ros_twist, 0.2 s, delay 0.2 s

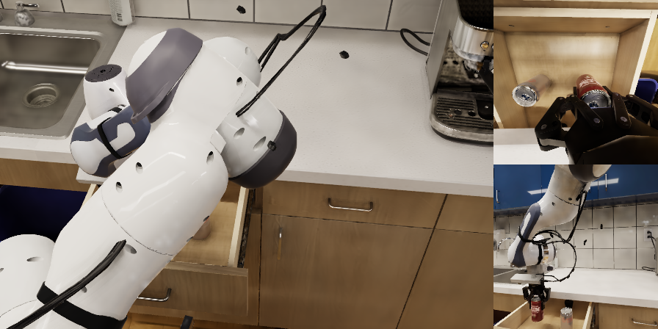R 497 56 145, -1 -1 -100, 0 100 -1, 58. Camera -301 -270 1062, 71 6 -70, 8 -100 0

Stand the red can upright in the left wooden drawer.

twist: {linear: {x: -0.001, y: 0.001, z: -0.036}, angular: {x: -0.01, y: -0.01, z: -0.02}}
gripper: {position: 0.018}
